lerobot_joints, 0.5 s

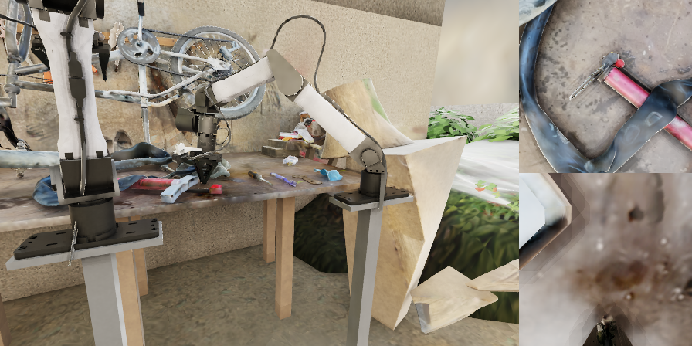R joints 50 139 117 -64 -6 -56, 300 74 14, -3 13 -99, 96 27 0, 4. L joints 13 76 98 -83 7 10, 274 355 303, 48 -1 -88, 2 -100 2, 94. Camera -476 202 207, 90 -37 -22, -38 -93 0
{"right_j1.pos": 49.6, "right_j2.pos": 138.5, "right_j3.pos": 117.3, "right_j4.pos": -64.1, "right_j5.pos": -6.0, "right_j6.pos": -56.0, "right_grip.pos": 4, "left_j1.pos": 13.3, "left_j2.pos": 76.2, "left_j3.pos": 97.7, "left_j4.pos": -83.3, "left_j5.pos": 7.0, "left_j6.pos": 9.7, "left_grip.pos": 100}

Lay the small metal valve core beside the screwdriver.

{"right_j1.pos": 48.3, "right_j2.pos": 131.4, "right_j3.pos": 115.4, "right_j4.pos": -70.7, "right_j5.pos": -6.3, "right_j6.pos": -57.5, "right_grip.pos": 0, "left_j1.pos": 13.3, "left_j2.pos": 76.2, "left_j3.pos": 97.7, "left_j4.pos": -83.3, "left_j5.pos": 7.0, "left_j6.pos": 9.7, "left_grip.pos": 100}
